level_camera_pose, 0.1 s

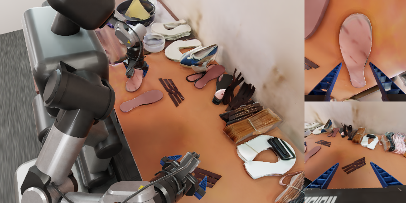R 135 723 252, 56 59 58, 72 0 -70, 101. L -88 934 891, -1 100 -1, -96 0 27, 84. Camera 958, 0 80 59, 100 0 0
R534681313556559558572500430101 L478733473499600499404500527084

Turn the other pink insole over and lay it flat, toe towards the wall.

L478735473499600499404500527085
